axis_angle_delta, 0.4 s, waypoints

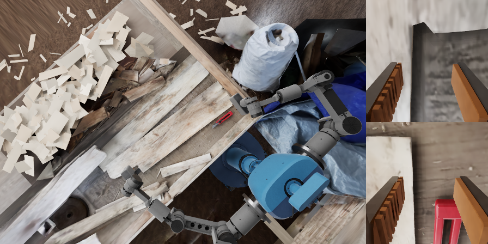R 391 -188 49, 1 0 -100, -99 10 -1, 32. L 546 600 47, 19 -2 -98, -98 10 -19, 32. Camera 523 173 1306, 3 -3 -100, -69 -72 0

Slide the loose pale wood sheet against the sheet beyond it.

right position: 0.0 0.0 -0.4; rotation: 0.21 0.10 0.97 0.1; gripper: 0.0
left position: 0.1 0.2 -0.4; rotation: 0.59 0.10 -0.80 0.3; gripper: 0.0
